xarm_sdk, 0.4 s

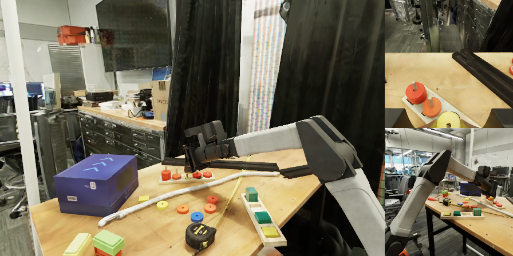R 625 -15 52, 91 -2 -41, -2 -100 1, 32. Camera 67 476 393, 72 -66 -23, -68 -73 -2
arm.set_servo_cartesian([624.7, -14.9, 52.4, 178.6, -65.8, 0.2])
arm.set_gripper_position(371)

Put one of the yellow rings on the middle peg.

arm.set_servo_cartesian([632.0, -16.3, 47.5, 172.4, -65.7, 7.0])
arm.set_gripper_position(224)
